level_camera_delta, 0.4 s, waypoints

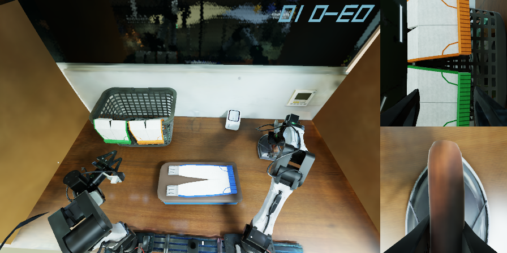R 470 792 548, 4 92 38, 99 3 -17, 29. L -354 661 382, 47 3 88, 1 100 -4, 58. Camera 862, -1 76 65, 100 2 0

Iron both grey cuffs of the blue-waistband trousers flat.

R497468503507497497471 L500500500500500500499
